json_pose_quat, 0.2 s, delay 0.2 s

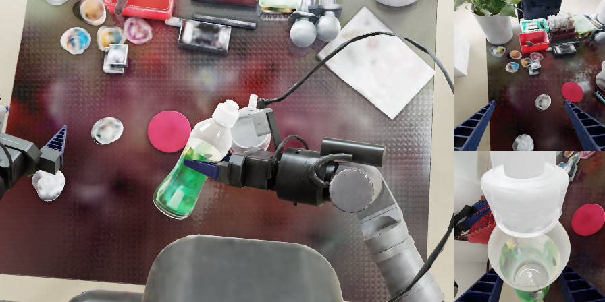R 304 55 180, 20 93 -31, 34 -37 -86, 65. L 336 327 248, 77 -20 -61, -25 -97 1, 103. Camera 134 -10 1159, 19 1 -98, 8 -100 0
{"right": {"position": [0.304, 0.055, 0.180], "rotation": [0.557, -0.805, -0.085, -0.186], "gripper": 0.065}, "left": {"position": [0.336, 0.327, 0.248], "rotation": [0.058, 0.890, -0.109, 0.438], "gripper": 0.103}}

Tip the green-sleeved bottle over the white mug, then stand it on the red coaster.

{"right": {"position": [0.316, 0.035, 0.167], "rotation": [0.602, -0.788, 0.118, -0.043], "gripper": 0.024}}
